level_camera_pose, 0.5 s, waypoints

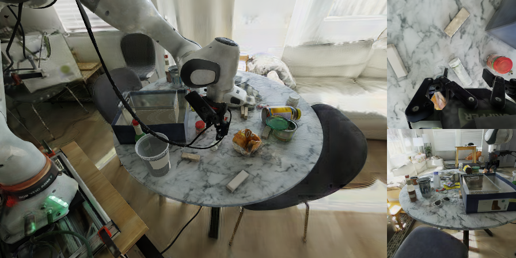R 51 494 511, -10 100 -1, -42 -3 91, 74. Camera 576, -4 68 74, 100 6 0
R513624378490600499458497591074

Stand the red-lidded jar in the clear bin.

R500618401500600500477500597074
